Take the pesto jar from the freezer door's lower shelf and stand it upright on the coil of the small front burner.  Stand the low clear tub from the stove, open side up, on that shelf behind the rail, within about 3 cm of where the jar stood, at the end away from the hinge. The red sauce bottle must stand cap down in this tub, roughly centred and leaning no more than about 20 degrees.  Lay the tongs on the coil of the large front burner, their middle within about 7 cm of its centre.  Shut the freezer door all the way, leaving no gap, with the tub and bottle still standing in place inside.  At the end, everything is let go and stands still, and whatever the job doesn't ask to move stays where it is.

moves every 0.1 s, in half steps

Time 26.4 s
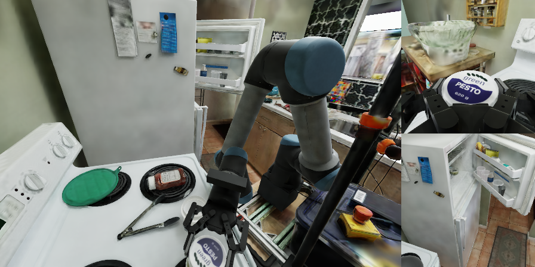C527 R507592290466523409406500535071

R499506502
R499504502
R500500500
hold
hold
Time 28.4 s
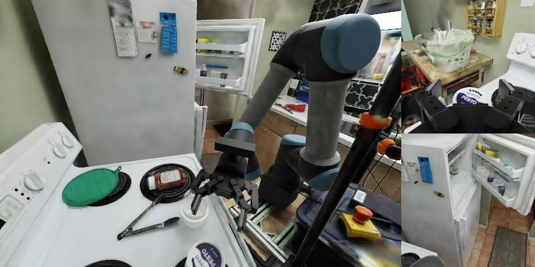C527 R511574299466523409406500535085

hold
R492506512502506499500
R477520541509518492500
R464542583520538483500
R461564626530552476500
R477586656539560470500
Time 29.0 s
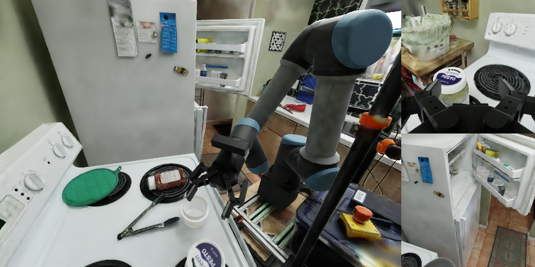C527 R505583315449539423418504557085

R498600669541560469500
R523602664539554468500
R534588636534542473500
R531558591523526480500
R517528541511512491500
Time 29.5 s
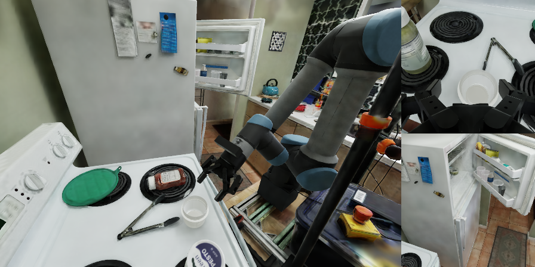C527 R510601345439566456442500581085

R505506512
hold
hold
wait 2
R498504499
R494508494499500502500
